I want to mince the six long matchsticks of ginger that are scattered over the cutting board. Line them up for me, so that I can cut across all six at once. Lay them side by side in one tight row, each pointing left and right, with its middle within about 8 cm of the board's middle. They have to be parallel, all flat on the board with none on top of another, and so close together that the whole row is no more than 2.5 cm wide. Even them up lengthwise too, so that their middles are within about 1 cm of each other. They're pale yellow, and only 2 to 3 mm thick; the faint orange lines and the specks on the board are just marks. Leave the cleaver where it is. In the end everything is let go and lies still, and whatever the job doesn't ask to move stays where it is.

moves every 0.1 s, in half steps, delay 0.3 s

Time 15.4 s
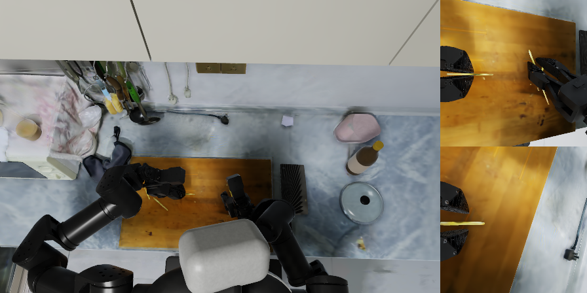C568 R507819328480581555594500533024e568770233 L468800320548588498496499400001e384736259

R506500504 L512524505
L512524505
L512524503
Re527492515 L512524503
Re529492517 L510524504
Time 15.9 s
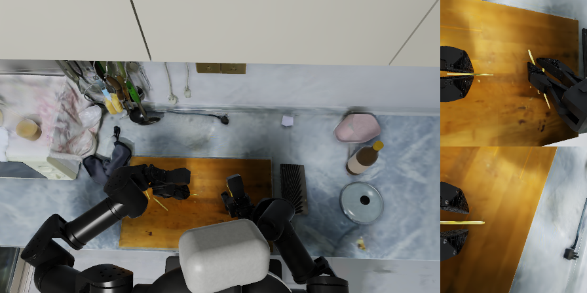C568 R507819328481581555594500533024e572769235 L471806321548588498496499400001e387740260

L510526504
L508526504
L508526502
L506528502
Re519494511 L504528498
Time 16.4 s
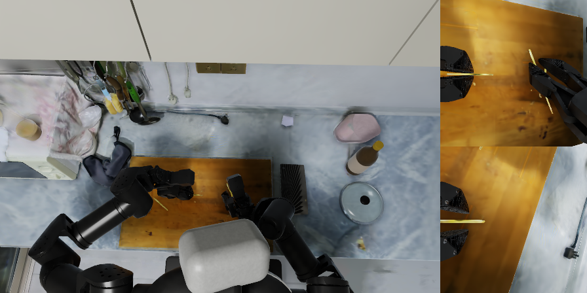C568 R508819328481581555594500533024e575768237 L474812322548588498496500400001e390742261

Re517494511 L504524498
L504520500
R500504500 L504516500
R500508500 L500514500e506510494
R500508498500500500476 L500508498502500500514
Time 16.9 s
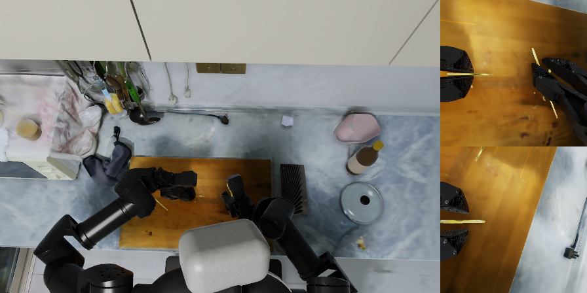C568 R508819328481581555594500533024e577767238 L475817322548588498496500400001e392745261

R502506496500500500476 L500502498500500500509
R500506494498498500484 L500500500500500500506
R496506492
R496506492
R498506492
